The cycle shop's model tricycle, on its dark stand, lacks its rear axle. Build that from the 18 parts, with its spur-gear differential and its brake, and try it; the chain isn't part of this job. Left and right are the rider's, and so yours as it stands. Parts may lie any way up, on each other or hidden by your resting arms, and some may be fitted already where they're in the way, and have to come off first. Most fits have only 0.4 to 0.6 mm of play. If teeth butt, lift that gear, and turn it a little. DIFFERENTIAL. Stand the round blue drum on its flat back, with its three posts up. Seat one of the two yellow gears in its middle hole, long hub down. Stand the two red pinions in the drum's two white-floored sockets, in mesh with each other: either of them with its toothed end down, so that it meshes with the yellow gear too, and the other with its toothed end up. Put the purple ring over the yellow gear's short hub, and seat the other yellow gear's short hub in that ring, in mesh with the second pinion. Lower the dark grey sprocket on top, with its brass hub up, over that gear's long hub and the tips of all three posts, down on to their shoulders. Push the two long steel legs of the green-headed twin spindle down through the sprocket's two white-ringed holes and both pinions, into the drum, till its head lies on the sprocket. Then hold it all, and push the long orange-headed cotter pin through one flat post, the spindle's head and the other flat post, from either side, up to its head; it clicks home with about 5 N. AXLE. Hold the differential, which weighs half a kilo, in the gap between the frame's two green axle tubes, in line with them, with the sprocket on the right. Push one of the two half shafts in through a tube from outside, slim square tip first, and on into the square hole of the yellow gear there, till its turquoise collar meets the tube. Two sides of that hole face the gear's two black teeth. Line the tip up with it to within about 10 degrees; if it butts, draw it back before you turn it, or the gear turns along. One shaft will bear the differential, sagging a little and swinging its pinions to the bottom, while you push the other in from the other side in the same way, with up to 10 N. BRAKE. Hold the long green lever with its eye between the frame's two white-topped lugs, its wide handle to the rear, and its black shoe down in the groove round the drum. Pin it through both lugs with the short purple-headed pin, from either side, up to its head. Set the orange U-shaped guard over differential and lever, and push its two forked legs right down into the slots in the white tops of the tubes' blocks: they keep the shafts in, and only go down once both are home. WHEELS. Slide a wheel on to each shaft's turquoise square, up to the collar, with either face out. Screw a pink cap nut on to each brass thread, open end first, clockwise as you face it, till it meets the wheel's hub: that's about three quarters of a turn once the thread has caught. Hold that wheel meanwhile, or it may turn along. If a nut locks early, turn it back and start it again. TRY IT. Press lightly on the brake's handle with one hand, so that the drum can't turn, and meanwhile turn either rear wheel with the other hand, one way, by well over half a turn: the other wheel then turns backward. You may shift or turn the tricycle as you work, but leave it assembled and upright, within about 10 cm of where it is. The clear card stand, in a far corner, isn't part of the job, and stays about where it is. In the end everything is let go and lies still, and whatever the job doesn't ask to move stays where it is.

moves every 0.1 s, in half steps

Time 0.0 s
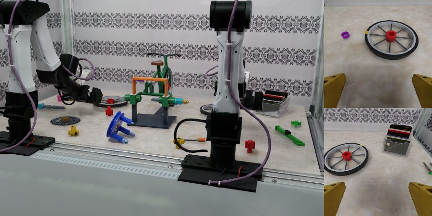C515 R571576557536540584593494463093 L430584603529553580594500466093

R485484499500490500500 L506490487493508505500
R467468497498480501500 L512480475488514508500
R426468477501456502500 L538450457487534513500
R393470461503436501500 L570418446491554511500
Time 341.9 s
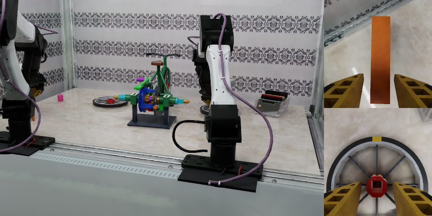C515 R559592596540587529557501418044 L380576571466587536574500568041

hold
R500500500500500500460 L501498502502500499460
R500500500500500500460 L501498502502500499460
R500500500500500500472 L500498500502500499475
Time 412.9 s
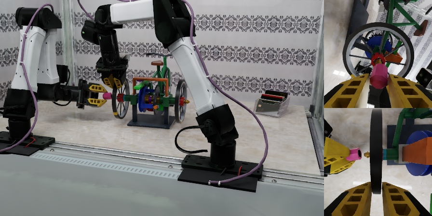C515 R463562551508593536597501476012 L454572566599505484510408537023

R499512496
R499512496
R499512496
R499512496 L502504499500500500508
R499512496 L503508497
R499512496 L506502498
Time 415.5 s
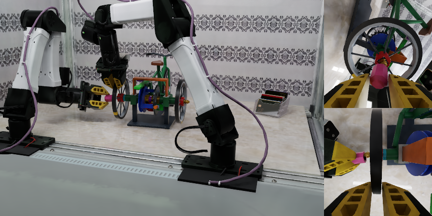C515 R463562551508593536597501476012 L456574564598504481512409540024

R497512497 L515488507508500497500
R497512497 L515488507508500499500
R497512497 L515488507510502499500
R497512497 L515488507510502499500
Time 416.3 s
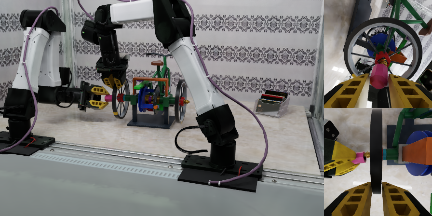C515 R463562551508593536597501476012 L456574564598504481511409540024

R497512497 L503494509508500497500
R497512497 L498492513506500498500
R497512497 L494492515506498498500
R497512497 L496492514506500498500
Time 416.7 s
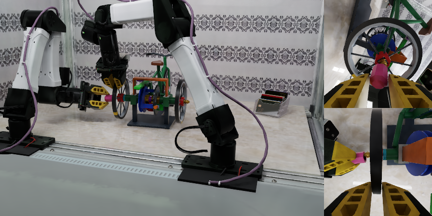C515 R463562551508593536597501476012 L456574564598504481511409539024

R497512497 L499492511506500498500
R497512497 L501492508506502498500
R497512497 L499492511506500498500
R497512497 L498492511506500500500
R497512497 L498492511506500500500
R497512497 L498492511506500498500
R497512497 L499492509506500498500
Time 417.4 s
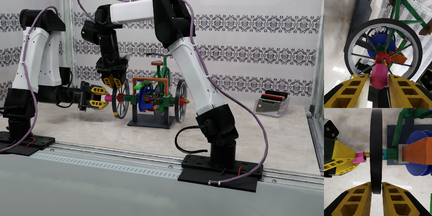C515 R463562551508593536597501476012 L456574564598504481512409539024

R497512497 L500492506506500498500
R497512497 L499496503
R497512497 L498496501
R497512497
R497512497
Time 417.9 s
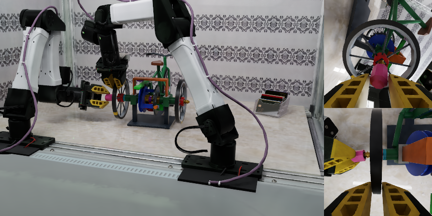C515 R463562551508593536597501476012 L456573565598504481511408538024

R497512497
R497512497
R497512497
R497512497
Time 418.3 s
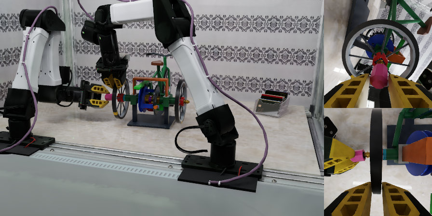C515 R463562551508593536597501476012 L456573565598504481511408537024

R497512497
R497512497 L503500501
R497512497 L503498503
R497512497 L505498502
R497512497 L507498502
R497512497 L506500500
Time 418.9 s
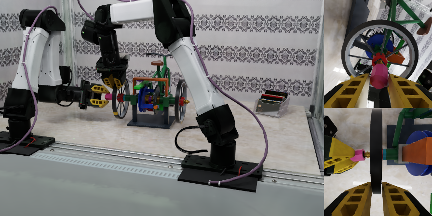C515 R463562551508593536597501476012 L456573565598504481511408538024

R497512497 L508500499
R497512497 L509500501
R497512497 L509500501
R497512497 L511502501
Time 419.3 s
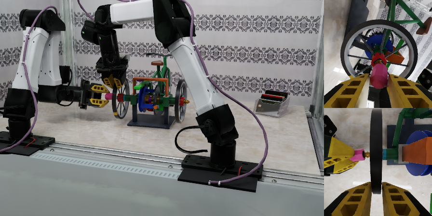C515 R463562551508593536597501476012 L456572565598504481511408537024

R497512497 L513502500
R497512497 L511504501
R497512497 L511504501
R497512497 L509506501
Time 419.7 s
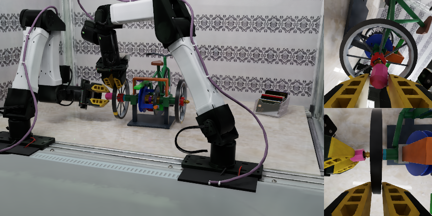C515 R463562551508593536597501476012 L456572565598504481511408537024

R497512497 L509506501
R497512497 L509506501
R497512497 L509506501
R497512497 L509504501
R497512497 L506504500
R497512497
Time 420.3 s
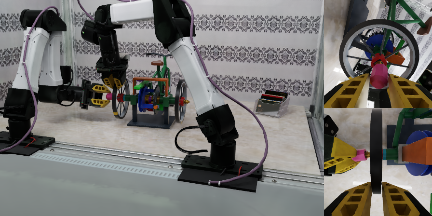C515 R463562551508593536597501476012 L457572565598504481511408537024

R497512497
R497512497 L504504501504498499500
R497512497 L504504501506498498500
R497512497 L506506500520498497500
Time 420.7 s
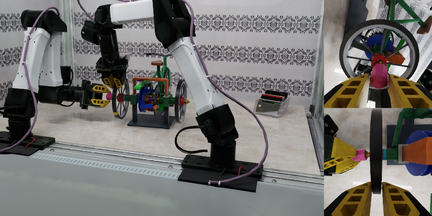C515 R463562551508593536597501476012 L457572565598504481510407535024

R497512497 L508504499534500495500
R497512497 L509504501558500490500
R497512497 L509506501578502486500
R497512497 L501506504592502483500
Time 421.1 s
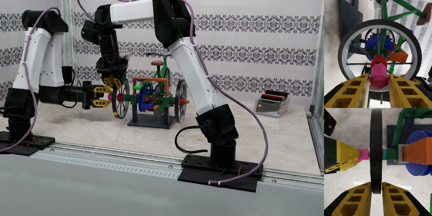C515 R463562551508593536597501476012 L458573565598504481506401511023

R497512497 L501506502600502482500
R497512497 L501504502604502481500
R497512497 L501504502604502481500
R497512497 L501504504605502480500
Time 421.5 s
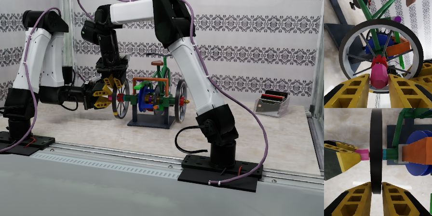C515 R463562551508593536597501476012 L459573565598505482498406465023

R497512497 L501504504605504480500
R497512497 L501502504607504480500
R497512497 L501502504607504480500
R497512497 L501502504607502480500
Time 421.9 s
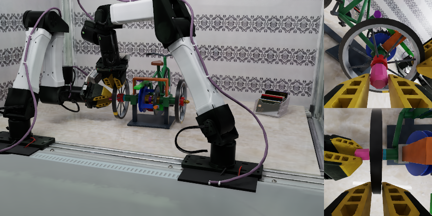C515 R463562551508593536597501476012 L459573565598505482489434426023

R497512497 L501502504607502480500
R497512497 L501502502607502480500
R497512497 L501500504607502480500
R497512497 L501500504609502479500
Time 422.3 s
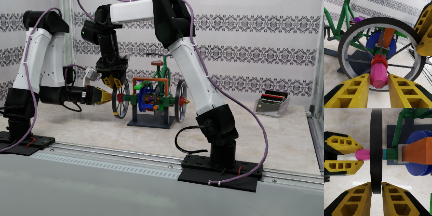C515 R463562551508593536597501476012 L459573565598505483484477404023

R497512497 L501500502609504479500
R497512497 L501500502607504480500
R497512499 L501500504607504480500
R497512497 L501498502609504479500
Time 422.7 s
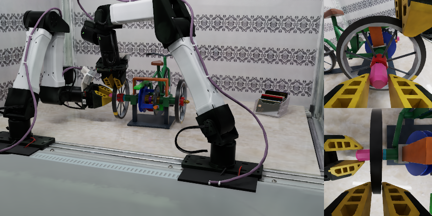C515 R463562551508593536597500476012 L459573565598504483482527405023

R497512497 L501498502609504479500
R497512497 L501500502607504480500
R497512497 L501498502607504480500
R497512497 L501498502608504482500
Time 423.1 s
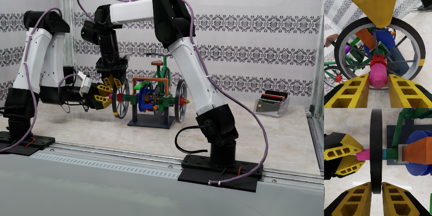C515 R463562551508593536597500476012 L460573565598503483486570430023

R497512499 L500498500608504482500
R497512497 L502500499605504480500
R497512497 L500498500602502482500
R497512499 L500498500594502484500
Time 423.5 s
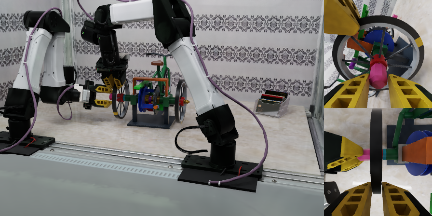C515 R463562551508593536597500476012 L460573566598503483493596474023

R497512497 L502500499590502484500
R497512497 L499500498562502489500
R497512499 L500500500536500494500
R497512497 L500500500518500498500
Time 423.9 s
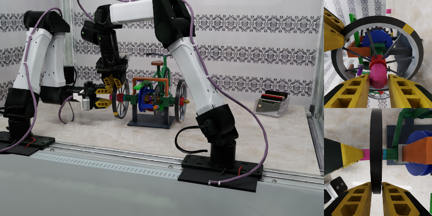C515 R463562551508593536597500476012 L460573566598502483498600504023

R497512499 L500500500508500499500
R497512499
R497512497
R497512497
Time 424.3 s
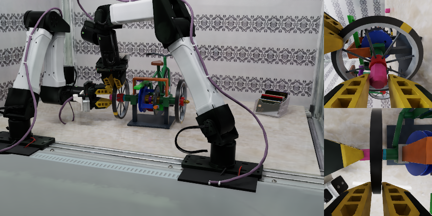C515 R463562551508593536597500476012 L460573566598502483499600508023

R497512497
R497512499 L500500500498500501517
R497512499 L500500500498500501517
R497512499 L498500501491500503510
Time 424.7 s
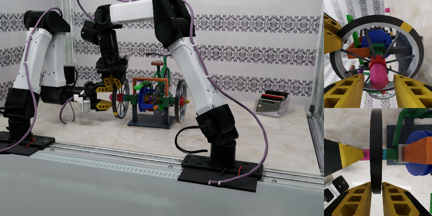C515 R463562551508593536597500476012 L461573566599503483499600508039

R497512497 L496500501482500504500
R497512497 L496498501446500510500
R497512497 L496502501410498516500
R497512499 L496502501383498522500
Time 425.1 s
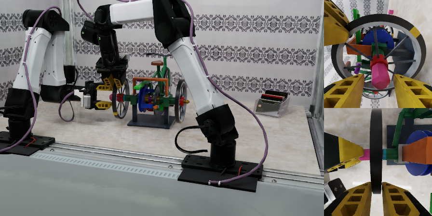C515 R463562551508593536597500476012 L461572566599503483494599485039

R497510499 L496502499369496524500
R497510497 L496502499362496524500
R497510497 L496502499359496526500
R497512499 L496502499356496524500
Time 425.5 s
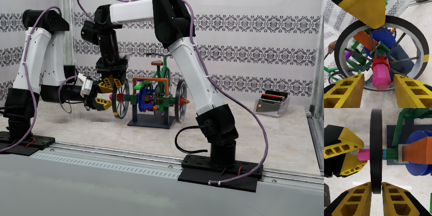C515 R463562551508593536597500476012 L461572566599504483485570430039

R497510499 L496502499358496524500
R497510499 L496502499358496524500
R497510497 L496502499360496523500
R497510499 L496502499360496523500
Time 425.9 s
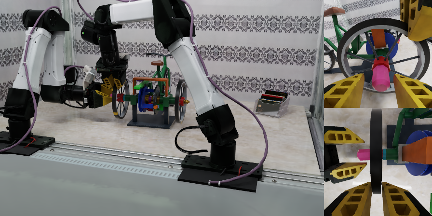C515 R463562551508593536597500476012 L461572566598505483483508402039

R497510497 L496502499360496523500
R497510497 L496502501370496522500
R497510497 L496502501378496521500
R497510499 L496502501415496512500
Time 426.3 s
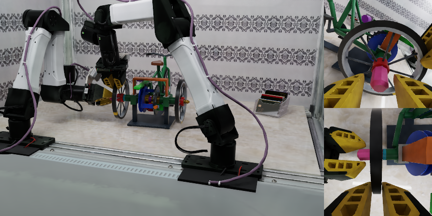C515 R463562551508593536597500476012 L461572565598505482488449415039

R497510499 L496502501448498508500
R497510499 L496502501473498503500
R497512497 L496502501487500500500
R497510499 L496502499493500498500
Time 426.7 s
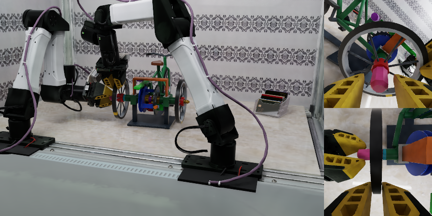C515 R463562551508593536597500476012 L461572566598505483490435424039

R497510499 L496502499
R497510499 L496502499
R497510499 L496502499
R497510499
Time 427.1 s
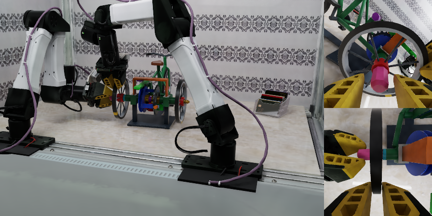C515 R463562551508593536597500476012 L461573566598505483490434426039

R497510499
R497510499 L499500496502502499495
R497510499 L499500496502502499495
R497510499 L499500496502502499490
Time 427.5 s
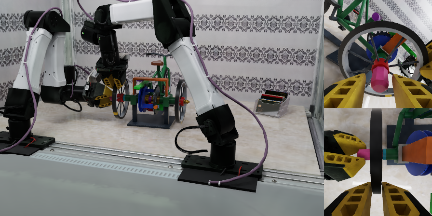C515 R463562551508593536597500476012 L461573566598505482490434425033

R497510499 L499500496502502499490
R497510499 L499500498502502499490
R497510499 L499500498500500500490
R497510497 L498500501500500500490
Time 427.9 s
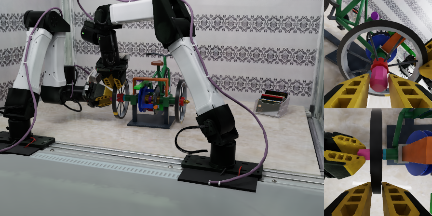C515 R463562551508593536597500476012 L461573565598505482489434425023

R497510499 L498500501500500500495
R497510499 L498500501500500500495
R497510499 L498500501500500500495
R497510499 L500500500500500500505
R497510499
R497510499
R497510499
R497510499
R497510499
R497510499
R497510499 L500500500528500495500
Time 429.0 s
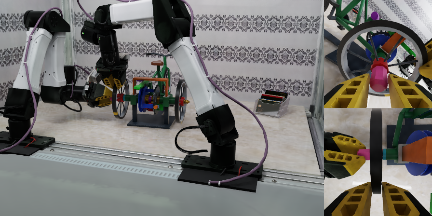C515 R463562551508593536597500476012 L461573565598505482489435425023

R497510499 L500500500554502490500
R497510497 L500500500574502487500
R497510499 L500500500580502485500
R497510499 L500500500581502485500
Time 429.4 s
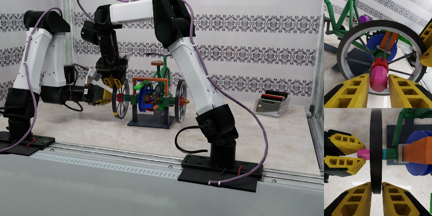C515 R463562551508593536597500476012 L460572565598504482485461409023

R497510499 L502500499581502485500
R497510499 L502500499581502485500
R497510499 L502500499581502485500
R497510499 L502502499581502485500
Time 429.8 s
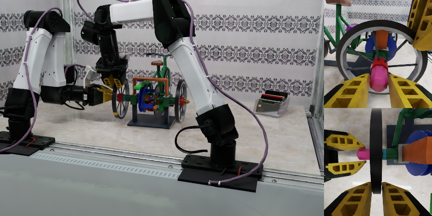C515 R463562551508593536597500476012 L460572565598504482482499402023

R497510499 L503502501581502485500
R497510499 L503502501581500485500
R499510498 L503502501581500485500
R499510498 L503502501581500485500
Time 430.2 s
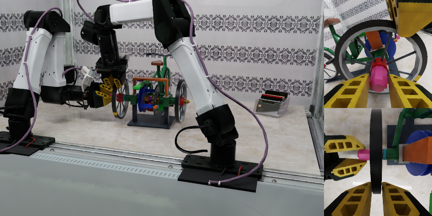C515 R463562551508593536597500476012 L460572565598504482482538409023

R499510498 L503502501581500485500
R499510498 L505502502581500485500
R499510498 L505502502581498485500
R499510498 L505502502581498485500
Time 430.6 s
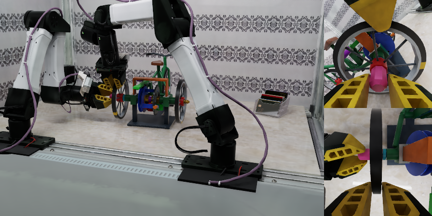C515 R463562551508593536597501476012 L460572565598503481484570431023

R499510498 L505502502581498485500
R499510498 L504502505581498485500
R499510498 L504500505581498485500
R499510498 L506500504583498484500
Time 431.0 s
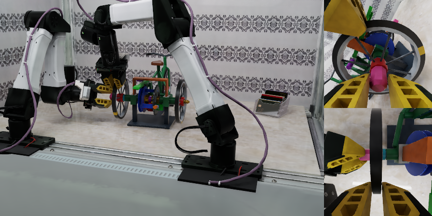C515 R463562551508593536597500476012 L460572564598503481490592462023

R499510498 L506500504583498484500
R499510496 L506500504580498485500
R499510498 L506500504576498486500
R499510498 L506500504554496490500
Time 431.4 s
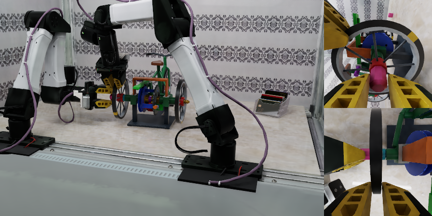C515 R463562551509593536597500476012 L461573564598502480497600495023

R497510499 L504498505536496494500
R497510499 L500500500500500500500
R497510499 L500500500500500500500
R497510499
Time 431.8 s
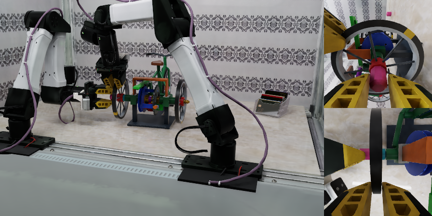C515 R463562551509593536597500476012 L461573564598502480498600501023

R497510499
R497510499 L502500499508500499500
R497510499 L502500499516500497500
R497510499 L502500499521500495500
R497510499 L502500499528502495500
R497510499 L500500500500500500500
